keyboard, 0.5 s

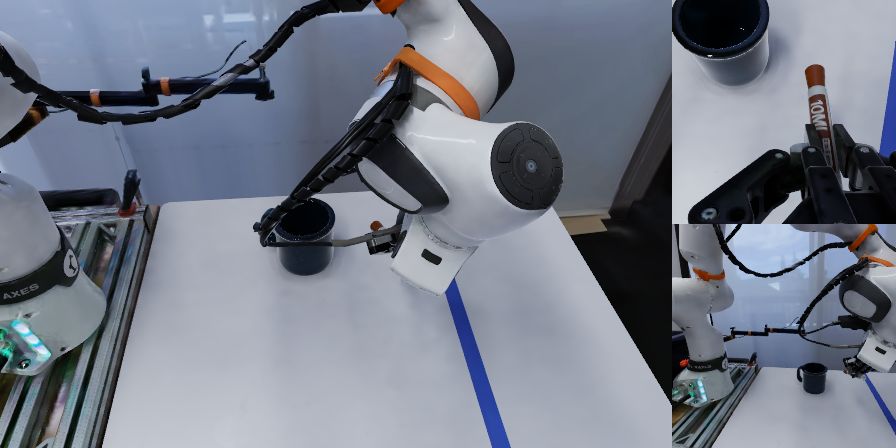R 86 512 510, -19 81 56, 94 -1 33, 17. Camera 650, 0 68 73, 100 0 0

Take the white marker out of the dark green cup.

> d47 f62 s26 i11 e7 j3 x17
